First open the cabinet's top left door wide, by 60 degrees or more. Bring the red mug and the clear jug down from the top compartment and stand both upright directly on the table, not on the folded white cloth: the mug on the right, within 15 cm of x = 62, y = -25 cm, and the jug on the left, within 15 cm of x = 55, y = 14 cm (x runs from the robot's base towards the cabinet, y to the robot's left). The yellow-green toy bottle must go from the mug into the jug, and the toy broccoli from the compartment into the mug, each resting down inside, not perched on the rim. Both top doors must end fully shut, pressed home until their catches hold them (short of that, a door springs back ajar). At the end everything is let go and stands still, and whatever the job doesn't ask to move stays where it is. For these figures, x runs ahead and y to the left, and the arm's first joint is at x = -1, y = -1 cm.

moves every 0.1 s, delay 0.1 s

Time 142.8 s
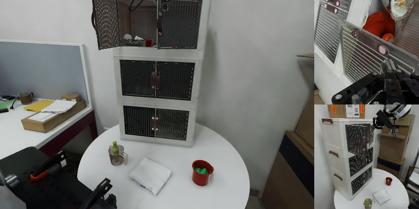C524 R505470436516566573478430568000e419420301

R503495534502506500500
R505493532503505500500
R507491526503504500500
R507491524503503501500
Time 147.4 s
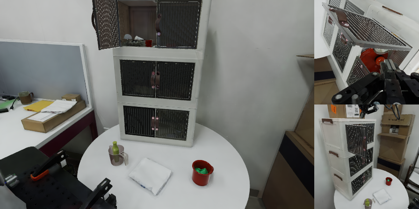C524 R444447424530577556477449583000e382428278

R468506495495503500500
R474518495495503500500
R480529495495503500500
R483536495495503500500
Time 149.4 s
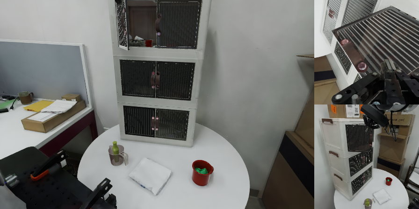C524 R465468425531574559476446580000e390424283

R534505520504495502500
R534503526504495502500
R530502527504495502500
R530502532504494503500
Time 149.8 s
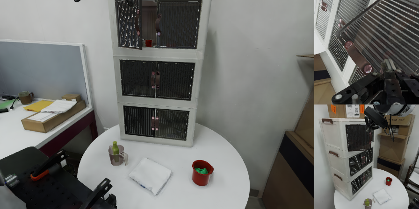C524 R476469431529572563474443578000e399421289

R529501536504494503500
R526501535504495502500
R521501534504495502500
R516501531504496502500
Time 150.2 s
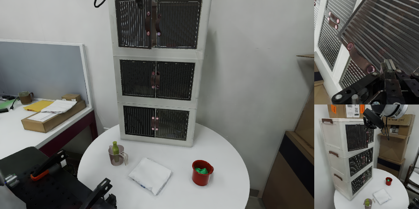C524 R483469439527570566472440575000e408420296

R512500526503496502500
R510499522503496501500
R506498514502497501500
R505498511502497501500
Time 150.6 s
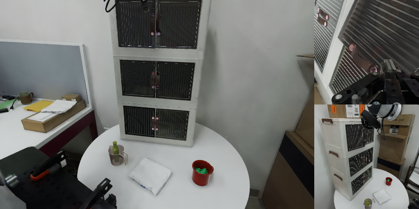C524 R487469447524569568472438573000e415420302

R504498509
R504498510
R504499510
R504499510
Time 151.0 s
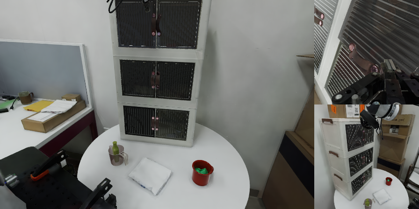C524 R488469450523568569472437572000e418420304

R504500510
R503500507
R502500505
R502500505
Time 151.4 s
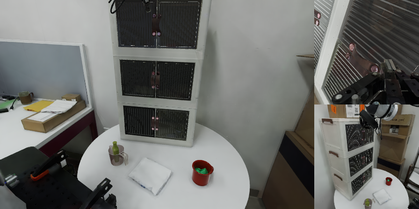C524 R488469452523568570471436571000e419420305

R502500505
R502500505
R502500505
R502500505
R502500505
R502500505
R500497490497498501514
R498493476494498502510
R497492472493498502508
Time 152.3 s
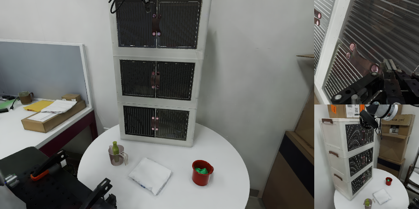C524 R489469451522569569472437572010e418420304

R493488462491498502538
R491489456490498502536
R491490453489499502539
R493494461491499502532
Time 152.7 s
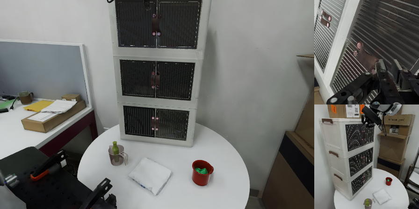C524 R487465444520574564473441576024e415419301

R494497464492499501540
R495500467492499501540
R495501468493499501540
R496501470493499501537
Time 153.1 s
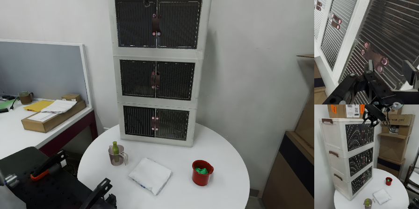C524 R486463438519577561473445579057e412419297

R496501471494499501529
R496501473494499501521
R495501474494499501513
R495501474494499501500
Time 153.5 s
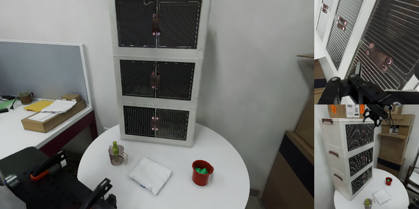C524 R486463434518579558474447580087e411419296

R495501475494499501500
R496501478495500500500
R497502481496500500500
R497503483497500500500
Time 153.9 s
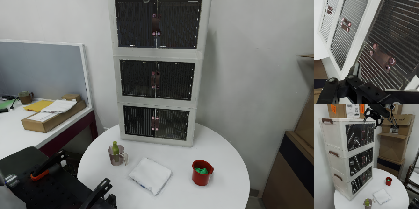C524 R485462432518580557474448581087e410419295

R497504484497500501500
R497504484497500501500
R497504484497500501500
R497503486
